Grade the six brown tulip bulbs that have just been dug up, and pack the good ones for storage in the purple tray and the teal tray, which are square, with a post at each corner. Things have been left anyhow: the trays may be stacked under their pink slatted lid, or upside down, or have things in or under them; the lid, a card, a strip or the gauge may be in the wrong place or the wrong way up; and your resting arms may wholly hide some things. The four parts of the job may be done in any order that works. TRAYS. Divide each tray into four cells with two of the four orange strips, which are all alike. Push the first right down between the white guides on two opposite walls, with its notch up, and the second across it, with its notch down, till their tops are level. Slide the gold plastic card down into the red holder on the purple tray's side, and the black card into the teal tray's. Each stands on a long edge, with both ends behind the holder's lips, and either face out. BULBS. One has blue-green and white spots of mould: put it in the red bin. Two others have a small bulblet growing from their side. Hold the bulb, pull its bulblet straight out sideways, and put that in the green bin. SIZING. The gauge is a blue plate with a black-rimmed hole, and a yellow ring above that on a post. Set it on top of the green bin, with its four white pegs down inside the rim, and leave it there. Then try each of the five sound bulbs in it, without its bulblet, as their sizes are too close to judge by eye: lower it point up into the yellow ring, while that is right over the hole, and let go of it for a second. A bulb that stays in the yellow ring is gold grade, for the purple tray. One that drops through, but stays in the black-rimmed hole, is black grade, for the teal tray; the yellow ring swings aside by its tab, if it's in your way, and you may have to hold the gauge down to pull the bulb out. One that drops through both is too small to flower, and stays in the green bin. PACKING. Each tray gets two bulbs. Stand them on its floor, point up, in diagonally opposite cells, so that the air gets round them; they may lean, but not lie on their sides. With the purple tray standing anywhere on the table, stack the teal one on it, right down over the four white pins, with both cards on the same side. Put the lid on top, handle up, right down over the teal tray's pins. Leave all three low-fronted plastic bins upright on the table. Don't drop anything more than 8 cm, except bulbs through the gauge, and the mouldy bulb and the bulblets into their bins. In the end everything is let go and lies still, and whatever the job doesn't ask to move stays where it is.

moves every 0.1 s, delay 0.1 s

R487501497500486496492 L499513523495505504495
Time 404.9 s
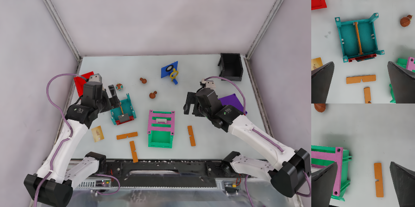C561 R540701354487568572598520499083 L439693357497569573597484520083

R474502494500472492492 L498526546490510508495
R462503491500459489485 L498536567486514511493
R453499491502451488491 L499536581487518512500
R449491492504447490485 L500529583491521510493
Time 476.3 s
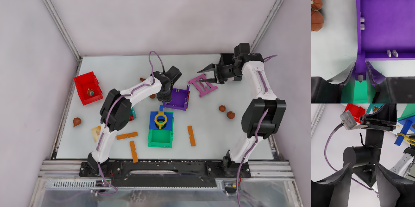C561 R549682384427566517517542411036 L506729380502593535598505481014

R501502501 L497495507
R501502501 L498498503
R501502501 L500498501
L502498500
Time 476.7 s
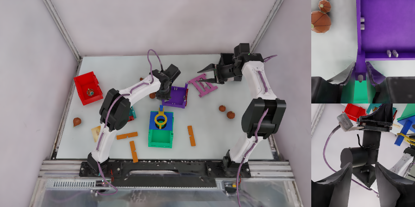C561 R549682384427566517517542411036 L504728382501593537599505484014

L502498500
L502498500
L502499499
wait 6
L501505500
L501509500
L501513501
L500516500
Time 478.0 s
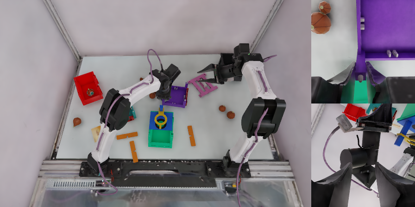C561 R549682384427566517517541410036 L505727383502593538599505484014

L499515498
L499516498
L499516498
L499518498
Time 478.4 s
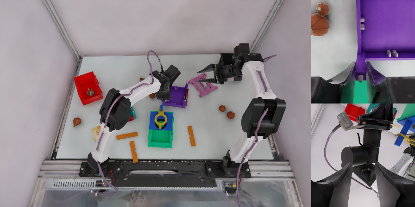C561 R549682384427566517517541410036 L505729383502592538599504484014

L499519498
L499517498
L499515498
L499514498497501501490
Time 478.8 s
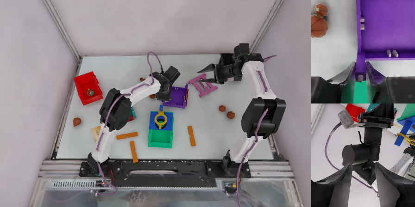C561 R549682384427566517517541410036 L505731383502592539599504484014

L498514497497501502490
L498514497497501502490
L498513497497500502490
L498510497497500501490
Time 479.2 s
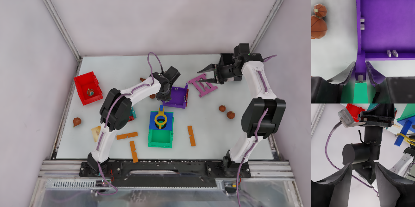C561 R549682384427566517517541410036 L505732383502592538599504484014

L499505498
L499502499
L499502499
L499502499499500500522
L499502499499500500522
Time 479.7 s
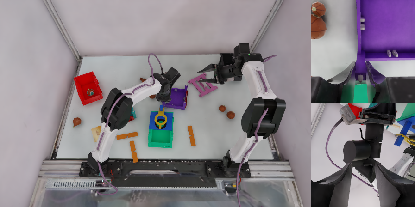C561 R549682384427566517517541410036 L505733383501593537599505484014

L499502499499500500521
L497502499
L496502499
L496502499
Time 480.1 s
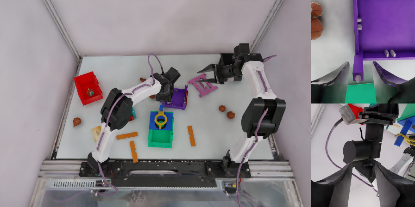C561 R549682384427566517517541410036 L506733383503593537599503483035

L496502499
L497501499
L498501499
L498490499
L498478499
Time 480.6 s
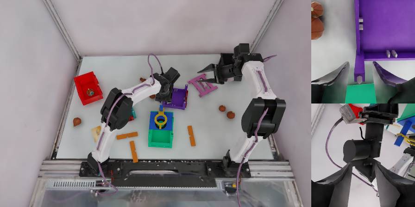C561 R549682384427566517517541410036 L505734383503593536599504484035

L495461497500502501500
L494445498501505500500
L484436491500512499500
L472429483499519498500
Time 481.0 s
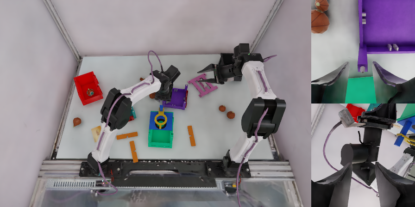C561 R549682384427566517517541410036 L504729381500594534598506482035

L458432470499528496500
L449437461500536495500
L444460450500542494500
L448479447501547493500
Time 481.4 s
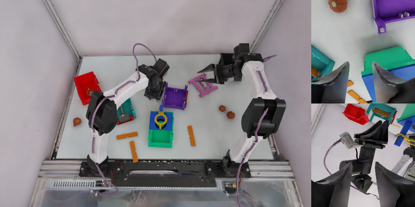C561 R549682384427566517517541410036 L491715374508595529592505461035

L455500445504549491500
L463510448507550488500
L472517452512549484500
L479520456515548481500
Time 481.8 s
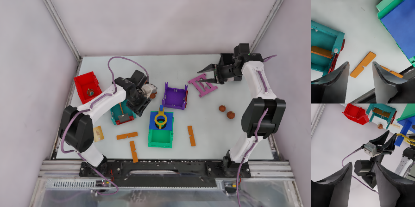C561 R549682384427566517517541410036 L474718356519597518573499431035

L485526458519547480500
L489530459520546479500
L500517477518535483500
L510502495514523486500
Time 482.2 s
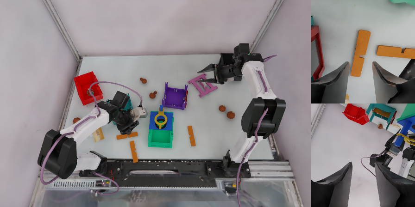C561 R549682384427566517517541410036 L462731335539591513536497407035

L517490510512514489500
L516489511508508491500
L512490506505505493500
L510491504504504494500
